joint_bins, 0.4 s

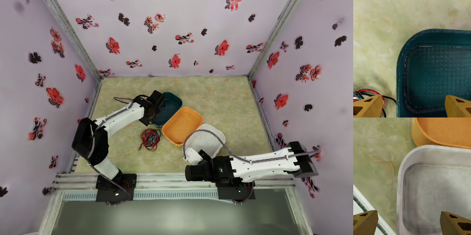R joints 93 62 40 -51 31 35, 78 -95 106, 50 26 -82, 73 -64 24, 61. L joints -36 98 73 -48 -21 -85, 335 145 106, 41 14 -90, 75 -61 24, 61. Camera -113 0 851, 50 -1 -86, -1 -100 0

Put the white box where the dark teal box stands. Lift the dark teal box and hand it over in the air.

122 144 102 173 126 119 163 130 141 108 156 126 124 162
